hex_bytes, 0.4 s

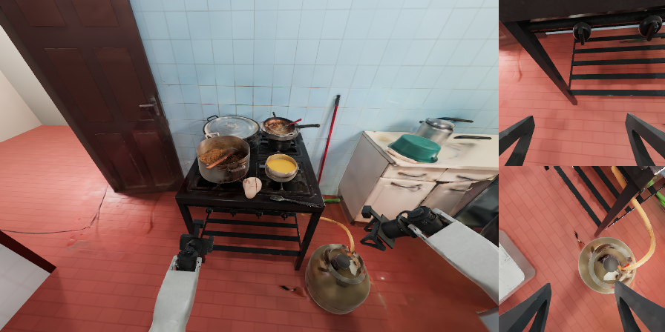R 453 637 377, -36 88 31, 64 -1 77, 64. L -229 747 436, -8 62 78, 99 15 -2, 90. Base. Camera 731, 0 61 79, 100 0 0

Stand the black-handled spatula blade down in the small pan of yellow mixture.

8008008008008008004B380080080080080080001E90180D839
